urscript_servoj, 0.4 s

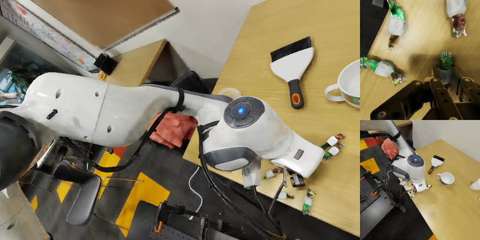R joints -11 41 -24 -123 41 158 4, 408 -340 14, -1 0 -100, 96 28 -1, 20. Camera 239 -514 631, 37 72 -59, 26 -69 -67
servoj([-0.1955, 0.7238, -0.4172, -2.1505, 0.7171, 2.7510, 0.0642])
rq_move(197)

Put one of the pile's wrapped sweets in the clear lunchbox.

servoj([-0.0481, 0.5875, -0.5019, -2.2046, 0.6005, 2.6805, 0.1460])
rq_move(255)
